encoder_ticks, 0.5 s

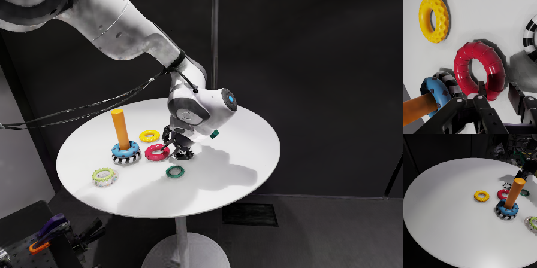R joints 9 38 -15 -105 55 111 130, 576 110 38, -17 67 -72, 13 -71 -69, 34. Camera 170 -488 518, 60 62 -50, 71 -70 -1
2153,2477,1879,855,2679,3309,3532,34

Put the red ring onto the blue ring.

2163,2481,1894,832,2713,3356,3508,34
